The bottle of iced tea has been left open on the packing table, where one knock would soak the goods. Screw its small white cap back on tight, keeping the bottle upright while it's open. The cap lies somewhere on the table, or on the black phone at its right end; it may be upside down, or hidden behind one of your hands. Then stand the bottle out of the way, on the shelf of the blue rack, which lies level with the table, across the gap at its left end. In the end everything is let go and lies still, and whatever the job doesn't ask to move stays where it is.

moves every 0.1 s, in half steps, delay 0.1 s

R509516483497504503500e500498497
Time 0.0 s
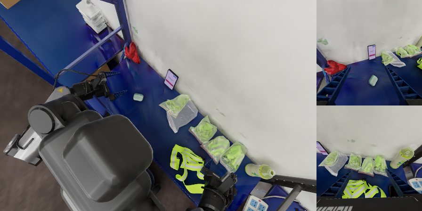C574 R572722241545560567582502443101e489708167 L454723345588527539541500409101e369689257

R530556437489512508500e499494493
R551600375477522517500e497490486
R551628329472528522500e497486480
R534628315470530524500e496486479
R514606332474526522500e496488482
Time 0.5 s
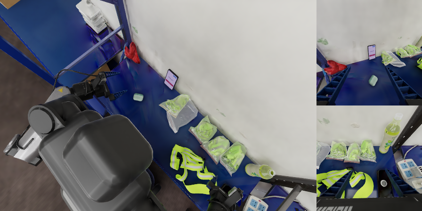C574 R581743216545574549573501431101e488706165 L454723345588527539541500409101e369689257

R502566388484516515500e499492487
R500526452494508506500e500496494
R500506489
hold
hold
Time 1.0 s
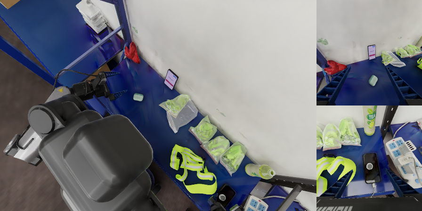C574 R582755197543582537565501424101e488705163 L454723345588527539541500409101e369689257

hold
R507528504500500500460
R513554510500500500460
R511562514501500501462
R508538511501500501481
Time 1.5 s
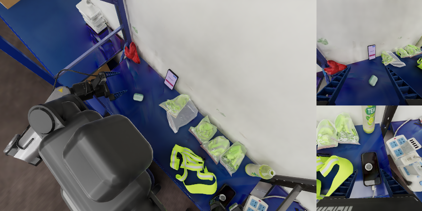C574 R583761197543582537565500424063e488706164 L454723345588527539541500409101e369689257

R506530509501500501493
R508530509e508502503
R506532509
R506524506
R506518506
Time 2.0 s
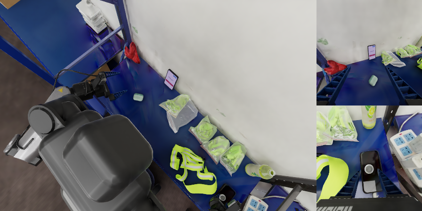C574 R585770199542582537565501424051e490708166 L454723345588527539541500409101e369689257

R504516504
R504514504
R504512504
R503510506
R501510504
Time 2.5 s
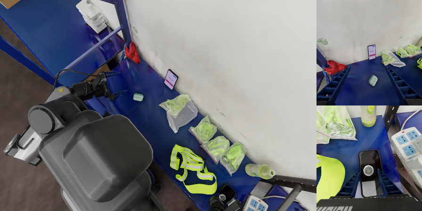C574 R586773199543582537565501424051e491708168 L454723345588527539541500409101e369689257

R501510504
R503506503
R503502503
hold
hold
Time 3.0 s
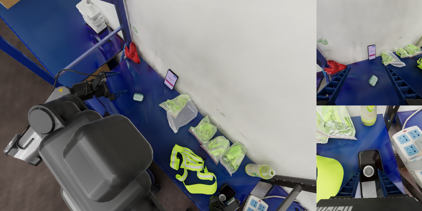C574 R586775200543582537565501424051e491709168 L454723345588527539541500409101e369689257

hold
R501502504500500500460
R503502506500500500460
R501502504500500500462
R500502503500500500472
R499502501500500500472
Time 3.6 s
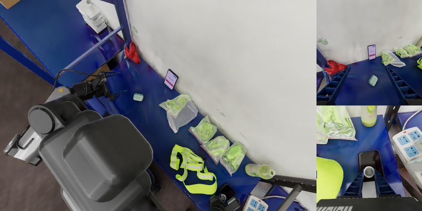C574 R587775200543582537565500424029e492709169 L454723345588527539541500409101e369689257

R499502501499500501472
hold
hold
R497490500
R497478500
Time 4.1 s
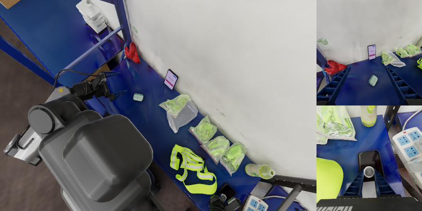C574 R587775201543582537565500424029e492709168 L454723345588527539541500409101e369689257

R501452499
R504432496
R507452496
R506482497
R503498497
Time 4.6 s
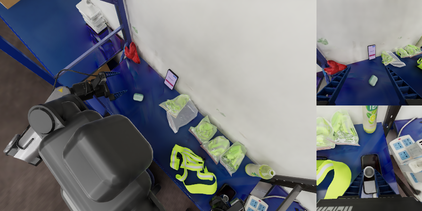C574 R586765201542583537566500424029e492707166 L454723345588527539541500409101e369689257

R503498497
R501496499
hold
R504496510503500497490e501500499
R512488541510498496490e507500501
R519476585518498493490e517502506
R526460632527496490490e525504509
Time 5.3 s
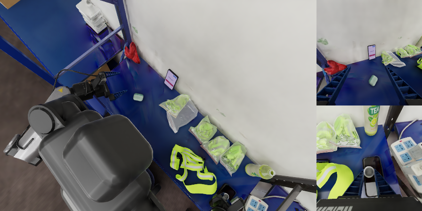C574 R588764206544580541565503424026e493707166 L454723345588527539541500409101e369689257

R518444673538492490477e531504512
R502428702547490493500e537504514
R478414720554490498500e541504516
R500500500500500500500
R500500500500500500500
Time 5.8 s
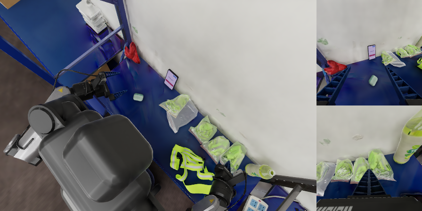C574 R589750246545560566569524431000e500708169 L454723345588527539541500409101e369689257

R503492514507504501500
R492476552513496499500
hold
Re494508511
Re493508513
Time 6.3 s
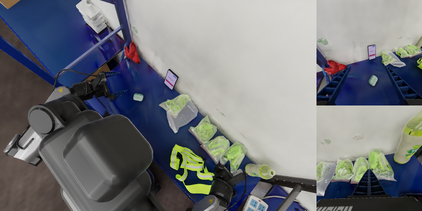C574 R589749247545559567569525432000e501707168 L454723345588527539541500409101e369689257

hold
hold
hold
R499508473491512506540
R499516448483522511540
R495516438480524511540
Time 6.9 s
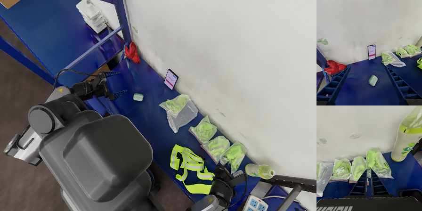C574 R590751243547563561563524426019e499708169 L454723345588527539541500409101e369689257

R495516438480524511521
R495518438480524514508
R495516438480524514500
R496514439480524511500
R496516439480524511500
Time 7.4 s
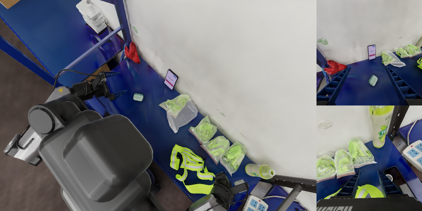C574 R589756226550578537543514411050e498709170 L454723345588527539541500409101e369689257

R496518442482524513500
R498516443482526513500
R502530451483522511500
R505542462487516510500e523494495
R500534480493510507500e519488485
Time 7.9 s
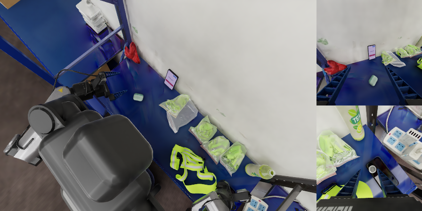C574 R589762211547587512521502402050e500710172 L454723345588527539541500409101e369689257

R506528492
R506532500
R503534500
R503526503e507496493
R501522501e510492490
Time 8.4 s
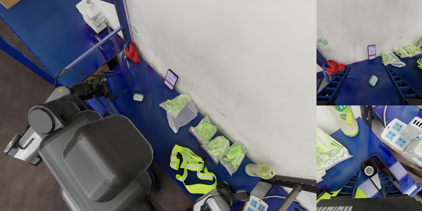C574 R590769210546588509518500402050e503709171 L454723345588527539541500409101e369689257

R503518500
R499516499
R500512500
R500510503
R500512503
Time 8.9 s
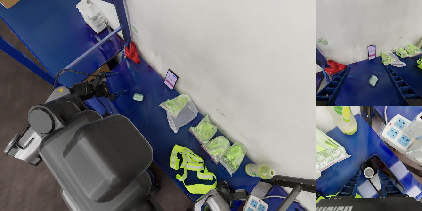C574 R591773209546589509518500402050e504708170 L454723345588527539541500409101e369689257

R500512503e507494493
R500508503e509492492
hold
R497504500
hold
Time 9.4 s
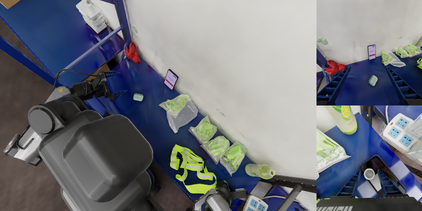C574 R592774210546588509518500402050e505708169 L454723345588527539541500409101e369689257

hold
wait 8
R497500500500500500492
R494500500500500500492
R496500499500500500495
hold
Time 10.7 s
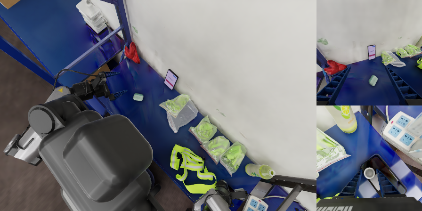C574 R591775210545589509518500402043e505708169 L454723345588527539541500409101e369689257

hold
hold
hold
hold
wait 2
R501500501500500500460
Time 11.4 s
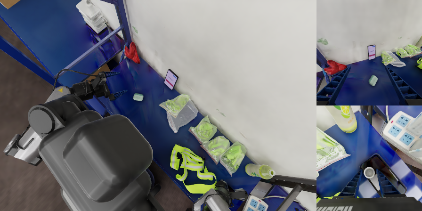C574 R591775210545589509518500402043e504708169 L454723345588527539541500409101e369689257

R500500500500500500460
R500500500500500500471
R500500500500500500473
R501500501500500500473
R500500500500500500473
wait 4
R500488500
R500476500
R503448500
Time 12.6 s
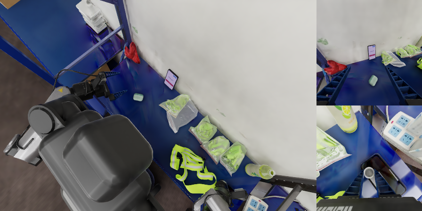C574 R591773210545589509519500402029e505707169 L454723345588527539541500409101e369689257

R501426499
R504448499
R503482500e507490487
Re504492490
hold
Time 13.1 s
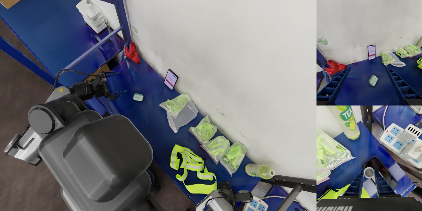C574 R591763210545589509518500402029e507705166 L454723345588527539541500409101e369689257

hold
hold
R497498523506494500490e501498499
R484488589521484499490e504500501
R459470672541470499490e508502506
R420442741561458502490e514502511
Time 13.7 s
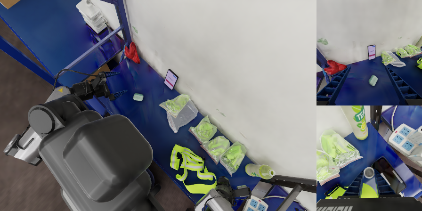C574 R588762222544587522526511404029e508705166 L454723345588527539541500409101e369689257

R373408776573452509490e518502513
R321372777582450518490e521502516
R380414660549470513490e514502509
R359398633549470522490e514500509
R301344651569460536490e517500511
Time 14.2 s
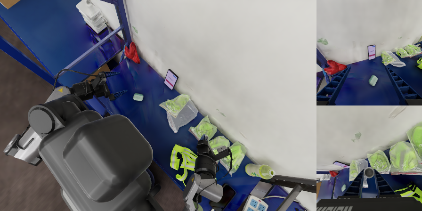C574 R557739279519560578549563440029e511705169 L454723345588527539541500409101e369689257

R351384602548470526490e513502510
R364388561539474529490e511500509
R334350557549470544490e514500509
R327334541550468549490e515500510
R378378513534476540490e513498507
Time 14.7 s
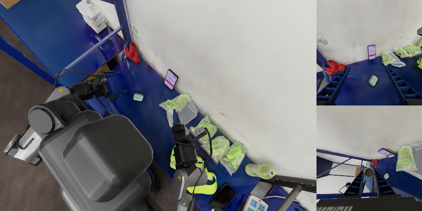C574 R514702302481515597531595491029e514706171 L454723345588527539541500409101e369689257

R429428502518486524490e507498504
R472474500507494510490e504500501
R493496499
hold
hold
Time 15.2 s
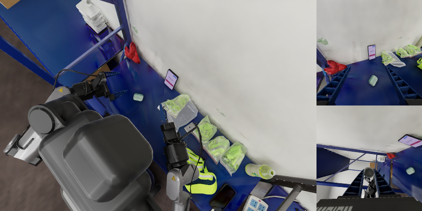C574 R501689303472499596516599506029e516705172 L454723345588527539541500409101e369689258

hold
L509498497500504497500e500504506
L531494489499512493500e501516521
L562486478497524486500e501530544
L588474464496536479500e506542567
L602464453497546475500e512552586
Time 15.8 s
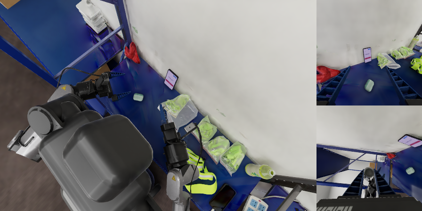C574 R502689303472500596516599505029e516705172 L462721341594521528529496405101e370693264

L609452443499554473500e522554605
L607442434500560472500e531552618
L594434427504564473500e543544626
L577432427509566475500e551534629
L560430433512564477500e558522628
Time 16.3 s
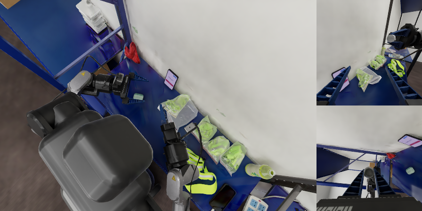C574 R502689303472500596516599505029e516705172 L487708325597498478478495403101e377704290

L544434440513560482500e561508619
L527440448514554486500e560496607
L516448459514546489500e554488592
L507458470513536490500e545484574
L503470480510526493500e536484554
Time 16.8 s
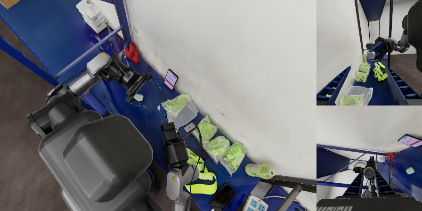C574 R502689303472500596516599505029e516705172 L494694311576491435436510424101e390706317

L500482489507516496500e522490531
L500492497504508499500e511496514
hold
hold
hold
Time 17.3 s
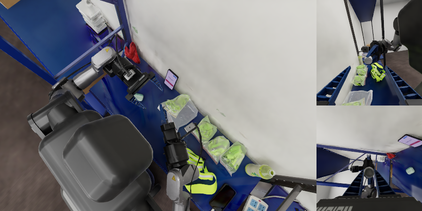C574 R502689303472500596516599505029e516705172 L495690309568492427429515431101e395704323

hold
L507500493500500500460
L511500486500500500460
L514498483500500500467
L516498485499500499486e491486514
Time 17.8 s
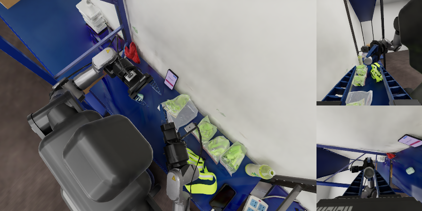C574 R502689303472500596516599505029e516705172 L496690308568493427429515432064e395704323

L514498486499500499495e489482517
L509502486
L507498490
L509498492
L509498492
